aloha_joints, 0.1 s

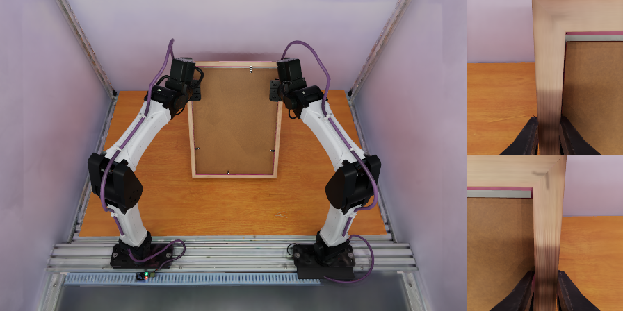R joints 21 105 105 -39 17 13, 501 -166 301, 80 -1 -60, -1 -100 1, 15. L joints -23 105 105 -38 -18 -14, 501 155 302, 81 1 -59, 0 -100 0, 15. Camera -163 4 967, 51 -1 -86, 0 -100 1
[-0.394, 1.834, 1.831, -0.657, -0.320, -0.237, 0.16, 0.366, 1.825, 1.831, -0.673, 0.303, 0.221, 0.16]

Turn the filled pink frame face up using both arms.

[-0.378, 1.795, 1.776, -0.372, -0.353, -0.139, 0.00, 0.370, 1.813, 1.812, -0.404, 0.338, 0.134, 0.00]
